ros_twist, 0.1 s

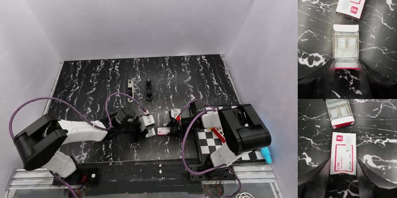R 206 -125 22, 1 92 -40, 100 -2 -2, 40. L 191 -1 29, 19 -71 -68, -96 -27 1, 36. Camera -129 -37 835, 55 0 -84, -3 -100 -2

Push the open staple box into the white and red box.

right_twist: {linear: {x: 0.000, y: 0.000, z: 0.000}, angular: {x: 0.00, y: 0.00, z: 0.00}}
right_gripper: {position: 0.035}
left_twist: {linear: {x: -0.001, y: 0.002, z: -0.014}, angular: {x: 0.00, y: 0.00, z: 0.00}}
left_gripper: {position: 0.032}
